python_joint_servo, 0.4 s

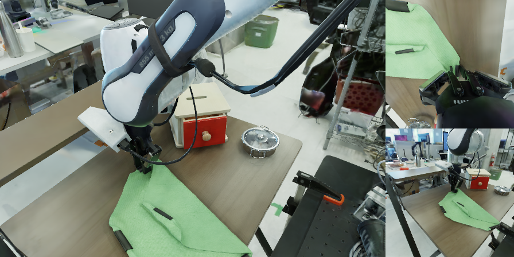R joints 3 51 2 -90 -5 141 104, 684 63 21, -1 0 -100, 99 -10 -1, 29. Camera 255 402 528, 50 -63 -60, -78 -62 0
arm.servo_j([0.054, 0.894, 0.035, -1.575, -0.089, 2.468, 1.821])
arm.gripper.move(0.029)

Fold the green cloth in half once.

arm.servo_j([0.055, 0.926, 0.033, -1.539, -0.089, 2.469, 1.823])
arm.gripper.move(0.026)
